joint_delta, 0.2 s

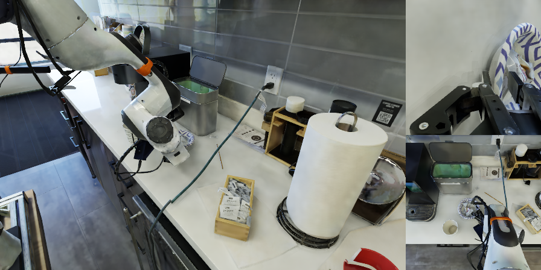R joints -5 21 1 -128 88 141 -37, 593 65 29, 41 60 -69, 53 46 72, 28. Camera 260 -571 539, 52 67 -53, 80 -61 1

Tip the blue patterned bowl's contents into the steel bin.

R499505502503503504497499
